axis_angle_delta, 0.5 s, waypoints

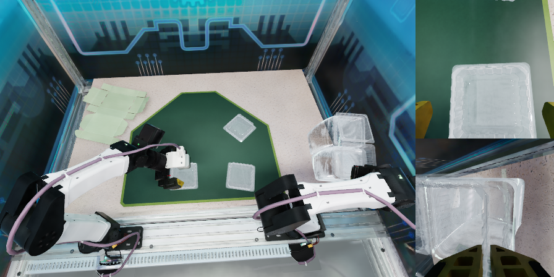R 114 -471 178, 62 -25 -74, -75 9 -65, 5. L 206 71 85, 7 -62 -78, -100 1 -10, 92. Camera -136 -6 824, 53 -3 -85, -6 -100 0

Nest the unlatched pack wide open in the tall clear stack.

right position: -0.5 0.0 -0.5; rotation: -0.02 0.97 -0.25 2.2; gripper: 0.0
left position: 0.0 0.0 0.0; rotation: 0.14 -0.93 0.33 0.1; gripper: 9.3
